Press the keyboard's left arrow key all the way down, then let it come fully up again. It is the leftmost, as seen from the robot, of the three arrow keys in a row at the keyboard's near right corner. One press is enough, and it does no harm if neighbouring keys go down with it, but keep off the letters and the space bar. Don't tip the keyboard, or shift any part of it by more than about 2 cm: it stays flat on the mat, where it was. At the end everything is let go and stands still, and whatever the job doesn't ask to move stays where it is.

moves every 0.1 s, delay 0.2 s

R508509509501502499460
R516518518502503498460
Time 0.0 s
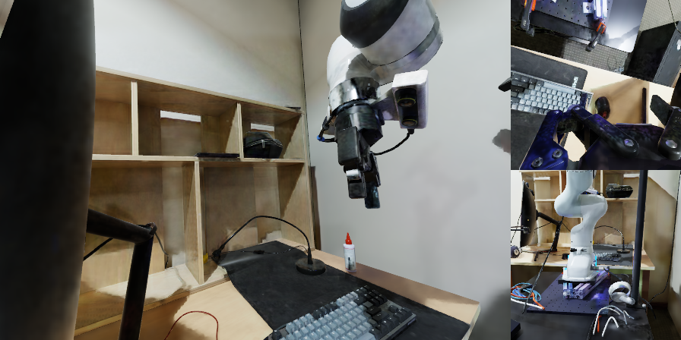C496 R545513323488595472435472429088e630423252

R520525524503504498460
R510515514502502499460
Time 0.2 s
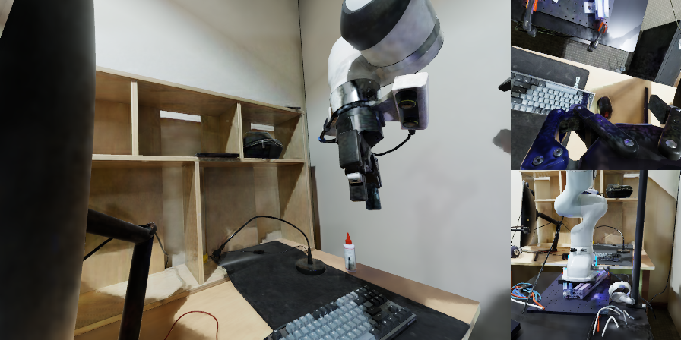C496 R549516326489596474433474431074e629423252

R510513513502502499460
R514517517503503499460
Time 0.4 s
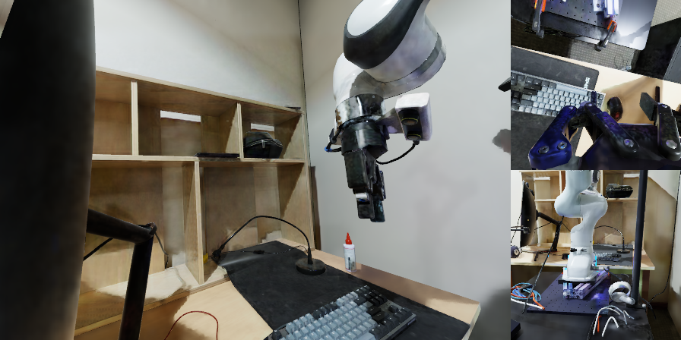C496 R551520330489596476431475432055e628423253

R520525524503504498460
R511516514502502499465
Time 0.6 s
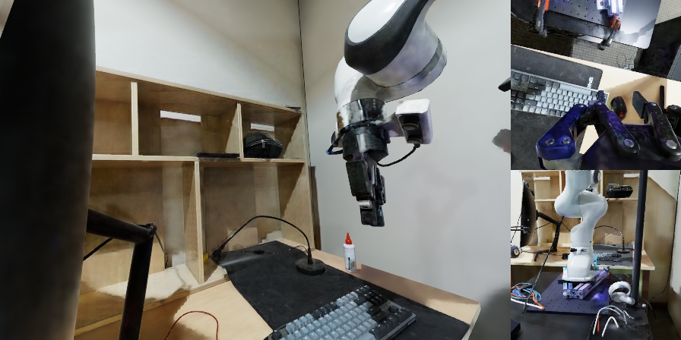C496 R554523333490597478430477433035e627422254

R510513513502502499475
R514516517503503499484
